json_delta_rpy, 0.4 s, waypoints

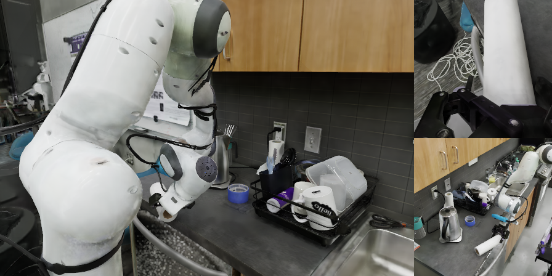R 377 358 35, 7 74 -67, 90 -34 -28, 89. Camera -99 -395 520, 65 72 -25, 74 -67 -1

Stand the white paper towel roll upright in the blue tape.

{"arm": {"position": {"x": 2.2, "y": 0.1, "z": -2.3}, "rotation": {"roll": -0.8, "pitch": -0.1, "yaw": 0.5}}}
